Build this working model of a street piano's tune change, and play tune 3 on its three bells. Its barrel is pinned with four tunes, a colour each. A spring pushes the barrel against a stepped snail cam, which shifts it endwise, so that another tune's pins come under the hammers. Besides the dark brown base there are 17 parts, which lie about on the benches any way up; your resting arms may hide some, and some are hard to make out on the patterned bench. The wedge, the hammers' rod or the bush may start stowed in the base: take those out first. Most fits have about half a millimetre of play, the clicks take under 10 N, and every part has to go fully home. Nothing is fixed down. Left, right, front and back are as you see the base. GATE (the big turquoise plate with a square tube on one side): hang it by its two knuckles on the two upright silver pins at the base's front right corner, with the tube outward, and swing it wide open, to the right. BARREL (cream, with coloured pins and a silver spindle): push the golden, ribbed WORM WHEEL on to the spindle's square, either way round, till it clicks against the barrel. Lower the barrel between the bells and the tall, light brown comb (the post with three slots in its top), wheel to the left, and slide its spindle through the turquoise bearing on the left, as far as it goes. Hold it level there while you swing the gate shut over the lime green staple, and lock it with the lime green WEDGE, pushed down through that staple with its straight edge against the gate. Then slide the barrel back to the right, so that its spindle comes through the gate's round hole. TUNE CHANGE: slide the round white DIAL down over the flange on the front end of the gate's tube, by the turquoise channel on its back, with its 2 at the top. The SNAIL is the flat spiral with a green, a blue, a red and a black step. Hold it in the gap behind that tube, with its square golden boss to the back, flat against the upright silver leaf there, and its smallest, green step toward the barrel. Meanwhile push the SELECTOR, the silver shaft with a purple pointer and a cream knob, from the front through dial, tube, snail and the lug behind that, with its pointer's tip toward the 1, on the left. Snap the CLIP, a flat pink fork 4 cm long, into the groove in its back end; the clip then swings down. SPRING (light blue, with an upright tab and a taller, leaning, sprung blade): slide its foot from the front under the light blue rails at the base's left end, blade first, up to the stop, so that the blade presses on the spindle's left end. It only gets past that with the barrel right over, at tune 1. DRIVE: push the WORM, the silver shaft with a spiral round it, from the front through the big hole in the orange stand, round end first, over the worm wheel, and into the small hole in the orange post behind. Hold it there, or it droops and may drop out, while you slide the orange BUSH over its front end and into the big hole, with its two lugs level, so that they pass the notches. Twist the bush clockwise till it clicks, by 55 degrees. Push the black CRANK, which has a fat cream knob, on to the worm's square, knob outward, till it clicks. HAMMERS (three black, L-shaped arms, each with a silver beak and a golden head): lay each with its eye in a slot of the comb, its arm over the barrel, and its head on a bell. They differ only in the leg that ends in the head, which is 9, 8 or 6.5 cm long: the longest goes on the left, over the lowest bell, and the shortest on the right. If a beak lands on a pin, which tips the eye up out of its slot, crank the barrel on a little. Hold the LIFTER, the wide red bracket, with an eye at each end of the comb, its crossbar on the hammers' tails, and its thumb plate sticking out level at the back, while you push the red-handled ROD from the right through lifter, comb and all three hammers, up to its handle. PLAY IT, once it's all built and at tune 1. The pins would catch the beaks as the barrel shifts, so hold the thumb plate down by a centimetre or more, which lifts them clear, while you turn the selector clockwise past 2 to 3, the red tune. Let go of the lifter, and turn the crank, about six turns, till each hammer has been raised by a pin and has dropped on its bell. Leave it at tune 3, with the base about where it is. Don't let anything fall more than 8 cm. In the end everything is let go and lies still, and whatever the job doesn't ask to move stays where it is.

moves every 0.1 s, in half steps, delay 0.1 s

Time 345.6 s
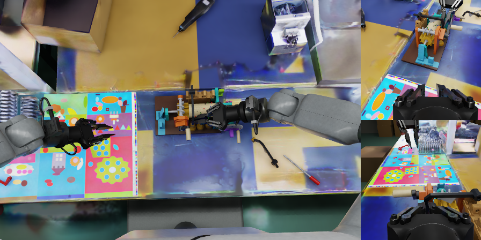C575 R508759317414550496495500600008e619653277 L446749305562574525538500407025e375618247

R500518500
R500516500
R500514502
R500508502
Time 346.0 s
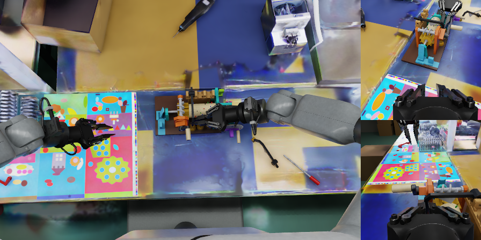C575 R508763317414551496495500600008e618654278 L446749305562574525538500407025e375618247

R500506502
R500508502
R500510502
R500510502
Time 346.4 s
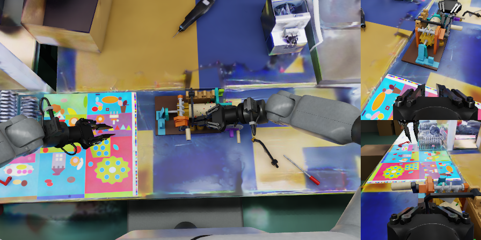C575 R508764317414551496495500600008e617655279 L446749305562574525538500407025e375618247

R500506502
Re502508494
hold
hold
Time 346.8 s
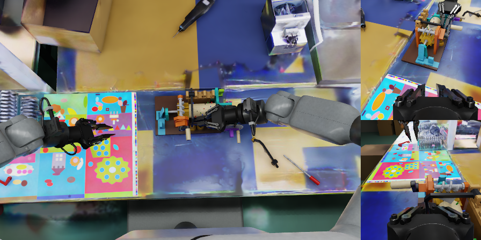C575 R507765317414551496495500600008e617656278 L446749305562574525538500407025e375618247

hold
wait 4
R502500500500500500514 L518494493490488496500
R502500500500500500512 L537490486480476491500
R518492501500500500510 L549486482478474489500
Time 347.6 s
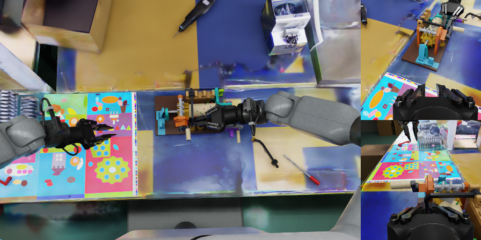C575 R507765317414551496495500600013e618657278 L448749305562574525543495410025e375619247

R532482503 L549486484478476489500
R550472508500502498517 L543490484480478489500
R562468511498504496517 L537492484482480491500
R560470511500504496511 L531494485486486493500
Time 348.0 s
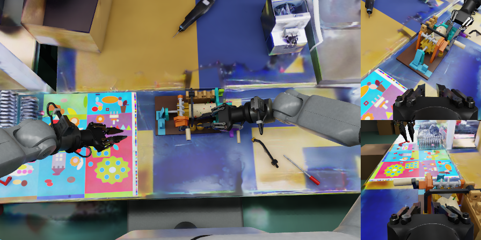C575 R514762318415552496496501600028e621654275 L457746302563574526558478421025e374619247

R561474517500508494500 L531492487486486493500
R565478517496512490500 L529494487484484491500
R571476519497514488500 L531492487486484491500
R543480512500508494500 L518496491490490496500
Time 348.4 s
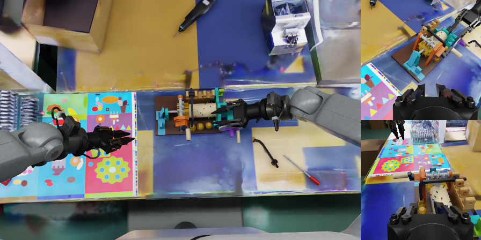C575 R527759321418557500503503600035e628648269 L463745300564573525565467431025e374620247

R545482512500508494500 L523494489490490496500
R560486511496512490500 L525494489486486493500
R573482517497514488500 L531492485486486493500
R543486512500508494500 L518496491492490496500
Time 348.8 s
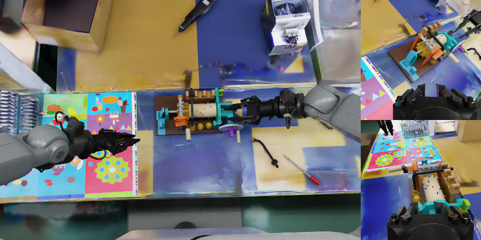C575 R539756323423563506511504599035e633643263 L467744299564572525570459441025e374621247

R543488512500508494500 L523496489490490496500
R558494509496510490500 L525496489486486493500
R573492513496514490500 L531492485486486491500
R546492508500508494500 L519496489490490496500
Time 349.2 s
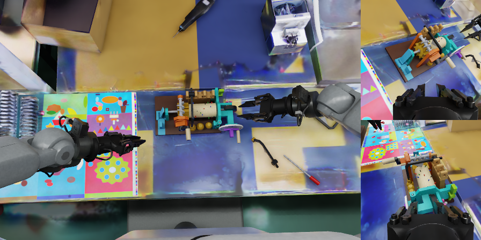C575 R550755326428569510518505598035e636640258 L472743297565572526573452451025e374622248

R546494506500508492500 L521494489490490496500
R558496507496512490500 L527494489486486493500
R574494509496514490500 L533492485484484493500
R546494504498508494500 L521496489490492496500
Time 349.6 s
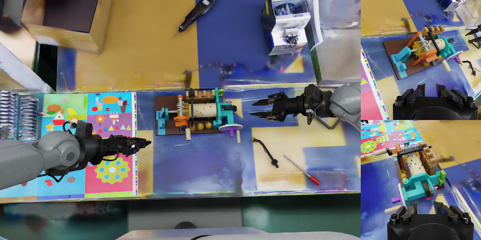C575 R562755327434574514526505596035e639638252 L476742296565571526575445463025e374623248

R548496504500510492500 L521494489490492496500
R560496503498512490500 L523496489486486493500
R572494503496514490500 L531492485486486493500
R546494504498508494500 L519496489492492496500
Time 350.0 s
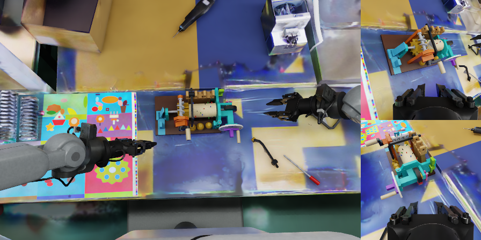C575 R574755328441579518534505594035e642636247 L481741294566571526575439475025e375624249

R546496504500508492500 L523492489492490494500
R562498499498512490500 L527494489486484493500
R572496499498514490500 L533492485484484493500
R544494500498510494500 L520494491490492496500
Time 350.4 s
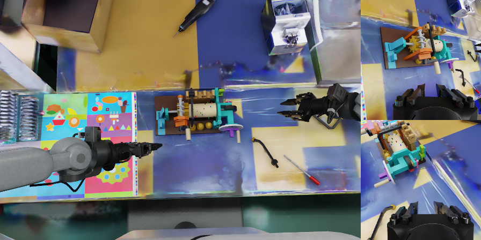C575 R585755328448583521541503591035e644635241 L485740293566570527575435487025e375626251

R544496498498510494500 L521494489490492496500
R558498497498510490500 L527494489486484493500
R572498495497514488500 L533492483484484491500e500518504
R544496498498510494500 L521494487490492496500
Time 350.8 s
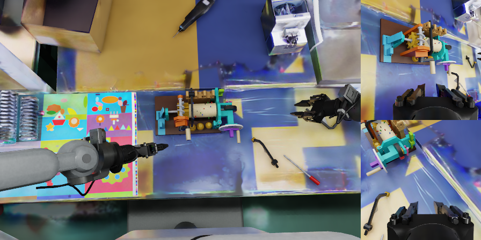C575 R597756327456587523549502587035e645635236 L490738291566570527573431500025e376627252

R542506500500508494500 L508496496
R556518497498510490500
R570524493496514490500
R542514494498508494500
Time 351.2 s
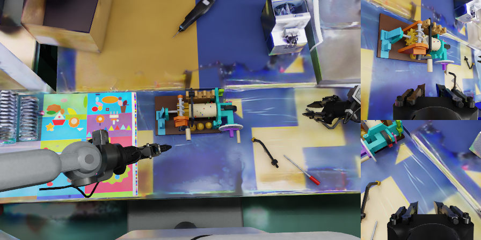C575 R608758327464590525555499584035e646635233 L492738291566570527572430503025e376629253

R538522494498508494500
R548534492496510492500
R555542488494510492500
R534528494496506494500
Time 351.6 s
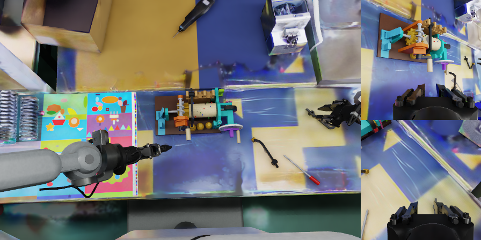C575 R619763326471592526561497579035e646636233 L492738291566570527572430504025e376629253

R524524495498504496500
R522524497498504496500
R524524495498504496500
R516518497498504498500
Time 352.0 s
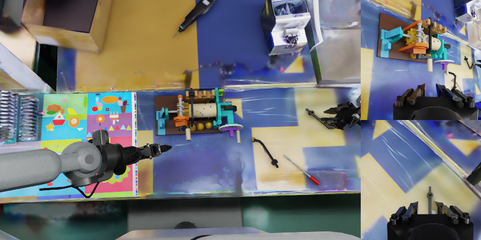C575 R625768325476594526564495577035e645636235 L492738290566570527572430504025e376629253

R512514497498502498500
R510512496
R508510498500502498500
R506510498
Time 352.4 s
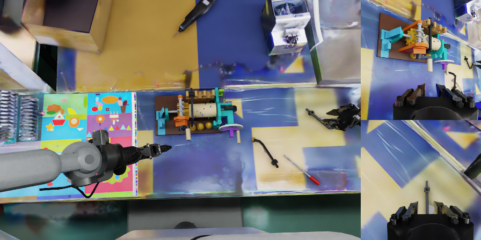C575 R629771325478594526565494576035e645636237 L492738290566570527572430504025e376629253

R500508498
R502506498498500500500
R504506498
R502506500500502500500
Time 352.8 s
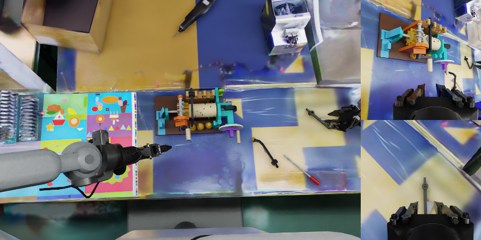C575 R631772325480594526566494575035e645637237 L492738290566570527572430504025e376629253

R498504498
R496502498
R494500498
R496500498
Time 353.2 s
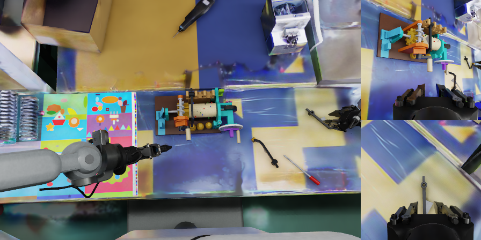C575 R631773325480595526567493574035e645637238 L492738290566570527572430504025e376629253

R496500498
R496500498
R496500500
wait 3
R483512513
R471522527
R477518521
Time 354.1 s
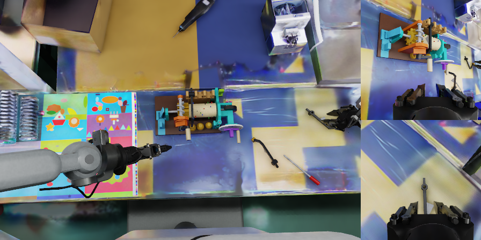C575 R629774326480594526567494574035e644637240 L492738290566570527572430504025e376629253

R481516519
R483518521
R477518523
R483518517
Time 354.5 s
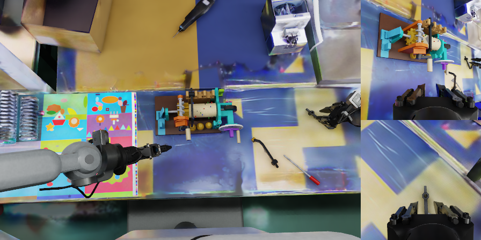C575 R625778330480594526567494574035e642638246 L492738290566570527572430504025e376629253

R489516512
R496516508
R498510508
R498508506
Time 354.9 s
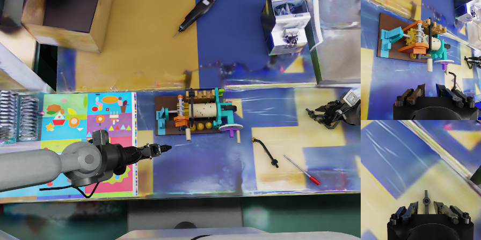C575 R623781332480594526567494574035e640640250 L492738290566570527572430504025e376629253

R498508508
R498510506
R498508508
R498508506
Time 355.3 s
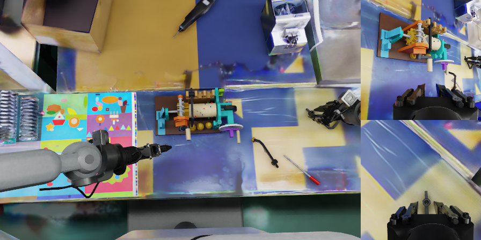C575 R623783332480595526567494574035e640641251 L492738290566570527572430504025e376629253

R498506506
R500502504500498500465
R500500504500498500465
R500500504500500500476
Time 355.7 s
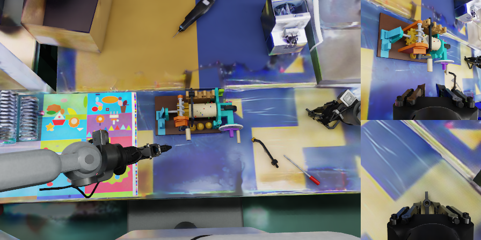C575 R623784332479594525566494575019e639641252 L492738290566570527572430504025e376629253

R500500504500500500485
R500500504500500500485
R500500502500500500485
hold
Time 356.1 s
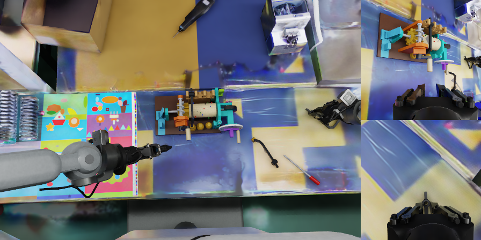C575 R623784333479594525566494575016e639641252 L492738290566570527572430504025e377629254

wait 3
R500476500 L530500499
R498450500 L560502501
R500450506 L556500495
R486448503502504504490 L550500496
R472440495498506506490 L558500499
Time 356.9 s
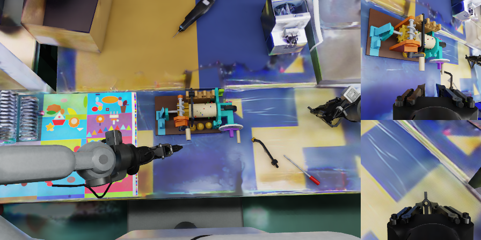C575 R622777332479595524566495575016e641638248 L501738291566570527572431504025e382631262

R470442499500506506490 L556498499
R460448502500508508490 L528500497
R450450494496510510490 L506500500
R442448493495510512490
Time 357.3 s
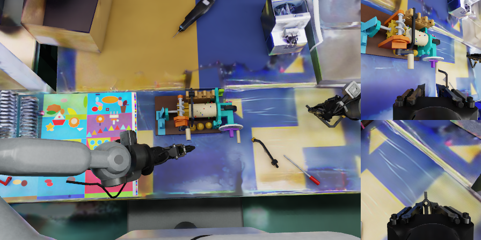C575 R615767330477595523571501571016e643636243 L510738290567570526572430504025e387633269

R464466500500506508490
R462470500500506508490
R450466494496510510490
R436458495495510514490
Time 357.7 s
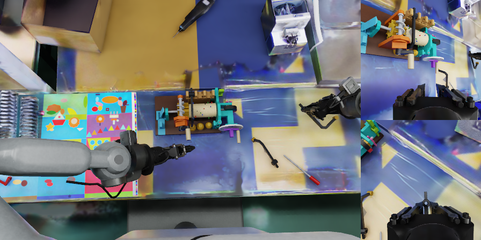C575 R605760329472594521574508566016e644635240 L510738290566570527572430504025e387633269

R462472500498506508490
R462480502498508508490
R444480499493512512490
R428476497493512514490e495488516
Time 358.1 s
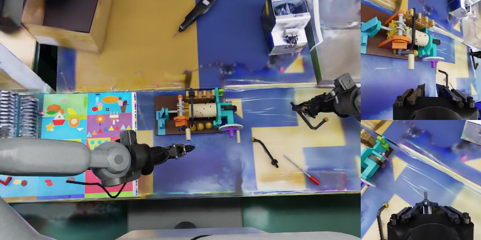C575 R595755328466592520578516560016e644634239 L509738290566570527572430504025e387633269

R456486498498506506490e495486514
R456490500496504506490
R438490501493510512490
R424490499493512514490
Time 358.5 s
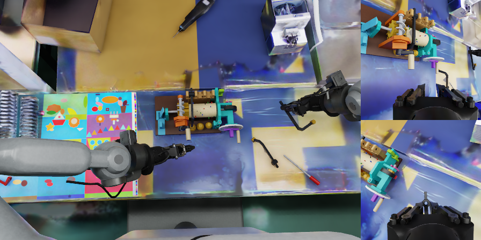C575 R584752328461590519581524553016e643633242 L509738291566570527572430504025e387633269

R454494496496506508490
R454496496496506508490e491486524
R438494497493512512490e487484531
R426492495491510512490
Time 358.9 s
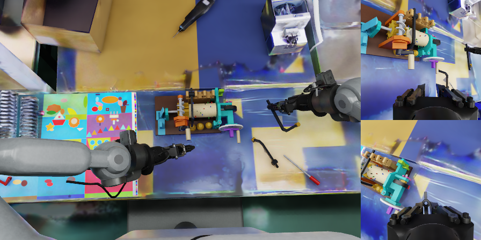C575 R573750328455587519583533545016e642632246 L509738291566570527572430504025e387633269

R454496498496504506490
R454498494496504508490
R438496491493512512490
R426496489491512514490e484488533
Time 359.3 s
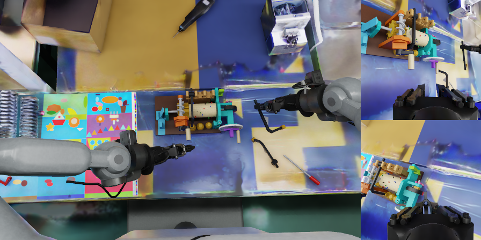C575 R561749327450585518583541538016e640631251 L509738291566570527572430504025e387633269

R452498490494504508490e485484529
R459500488496504506490
R443496485494512510490
R427498475491512514490
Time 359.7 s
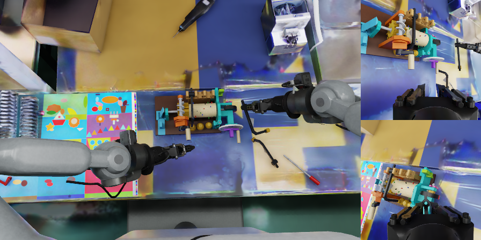C575 R550748326445581518582549530016e638630255 L509738291566570527572430504025e387633269

R453498484496504508490
R457500478494504508490e489494518
R443496475493512512490e489496520
R431496467491510512490
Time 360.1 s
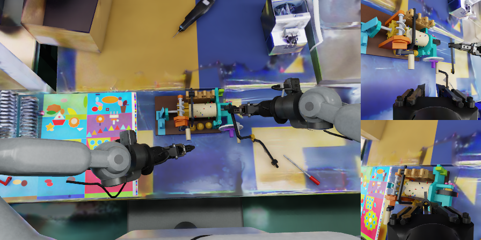C575 R539748323440578519580556521016e636630258 L509738291566570527572430504025e387633269

R457498474494504506490
R459498474496506506490
R447496470494510510490
R438496457491508512490
